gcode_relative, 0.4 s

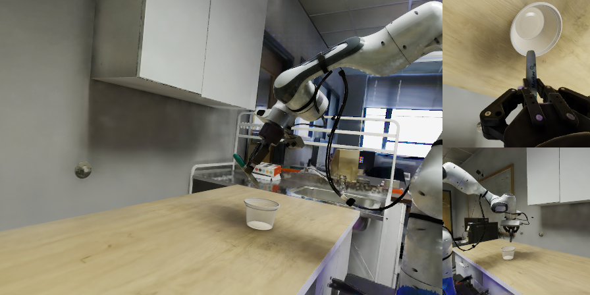R 497 -56 178, 34 31 -89, -59 81 5, 21. Camera 88 748 289, 55 -84 -5, -83 -55 10

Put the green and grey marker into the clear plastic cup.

G91 G1 X-10.4 Y-1.2 Z-3.2 A1.0 B-2.2 C1.2 S0.5
